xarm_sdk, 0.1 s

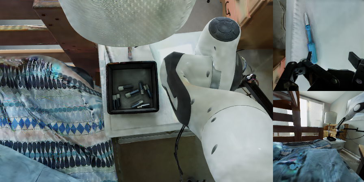R 533 -384 123, -6 -1 -100, 27 96 -3, 87. Camera 421 -84 1034, 19 -10 -98, -51 -86 -1
arm.set_servo_cartesian([533.4, -384.3, 123.1, -178.4, -3.3, 164.2])
arm.set_gripper_position(846)

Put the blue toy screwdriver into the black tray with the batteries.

arm.set_servo_cartesian([537.4, -414.1, 104.3, -178.8, -10.8, 167.6])
arm.set_gripper_position(668)
